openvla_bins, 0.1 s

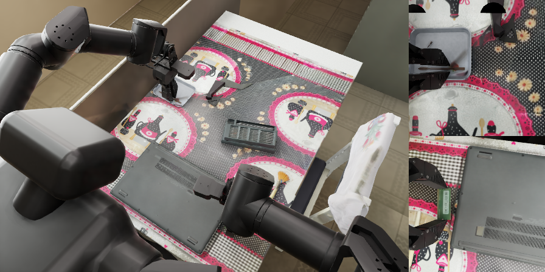R 94 258 904, 0 53 85, 38 -78 49, 69. L -133 -160 1178, 3 49 87, -56 73 -39, 13. Camera 933, 0 -53 -85

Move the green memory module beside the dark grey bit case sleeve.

129 125 127 129 128 128 139 128 128 128 128 128 128 32
